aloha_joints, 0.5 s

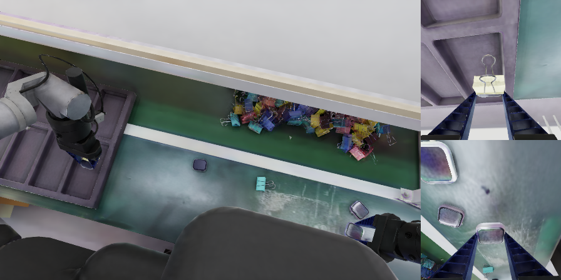R joints 8 -49 -12 -102 -69 86 9, 231 -379 48, 6 25 -97, -98 21 0, 45. L joints -43 80 -63 -87 90 77 78, 230 437 67, -31 3 -95, -10 -100 0, 45. Camera 130 26 876, 31 8 -95, 25 -97 0
[-0.751, 1.402, -1.101, -1.516, 1.566, 1.349, 1.359, 0.43, 0.133, -0.855, -0.208, -1.774, -1.202, 1.494, 0.153, 0.44]

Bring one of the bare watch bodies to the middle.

[-0.724, 1.424, -1.091, -1.472, 1.610, 1.332, 1.359, 0.00, 0.133, -0.855, -0.208, -1.774, -1.202, 1.494, 0.153, 0.00]
